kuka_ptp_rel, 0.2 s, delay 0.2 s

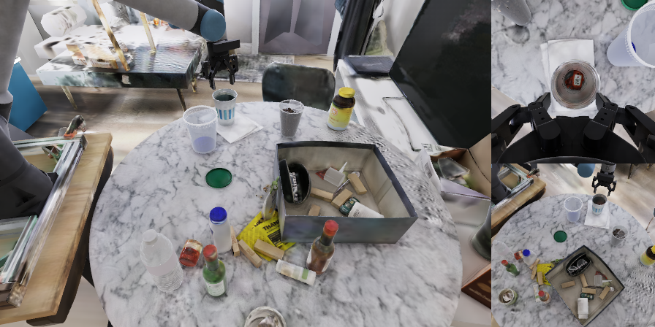R joints -152 -53 81 -117 -100 93, 570 408 161, 6 -16 -99, -91 -42 2, 73. Camera 516 -519 623, 11 72 -69, 99 -15 0

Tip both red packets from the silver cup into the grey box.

PTP_REL {A1 3.47, A2 2.36, A3 -4.85, A4 6.54, A5 -6.54, A6 4.77}
GRIP(84.2)
